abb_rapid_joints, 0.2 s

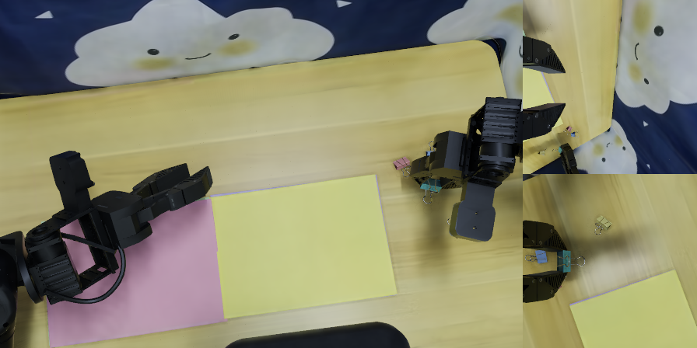R joints -85 -80 104 -120 19 -25 73, 325 -287 60, 1 0 -100, 33 94 0, 30. L joints 11 35 13 -133 104 67 26, 362 101 145, 45 -70 -56, -34 -71 62, 46. Camera 156 25 1018, 22 -3 -98, -13 -99 0
T_ROB_R: MoveAbsJ [-85.1,-79.7,103.8,-119.6,19.4,-25.1,72.8], vmax, fine, tool0;
T_ROB_R: g_MoveTo 29.6;
T_ROB_L: MoveAbsJ [10.8,35.1,13.3,-133.2,103.9,67.2,26.2], vmax, fine, tool0;
T_ROB_L: g_MoveTo 45.8;

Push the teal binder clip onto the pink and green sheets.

T_ROB_R: MoveAbsJ [-82.7,-83.5,104.3,-129.3,13.6,3.5,73.8], vmax, fine, tool0;
T_ROB_R: g_MoveTo 18.8;
T_ROB_L: g_MoveTo 46.8;
